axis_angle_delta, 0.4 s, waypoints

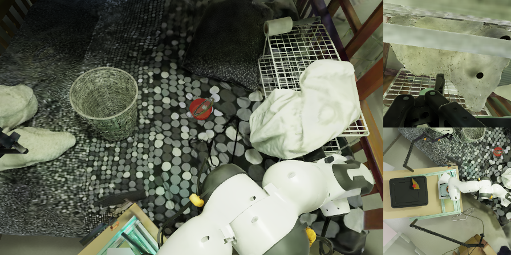R 781 1 238, 67 73 -14, -74 63 -23, 72. Camera 183 31 1011, 32 32 -89, 71 -71 0

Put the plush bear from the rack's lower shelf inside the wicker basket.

position: 1.2 0.2 -1.3; rotation: -0.99 -0.10 -0.03 1.6; gripper: 3.0
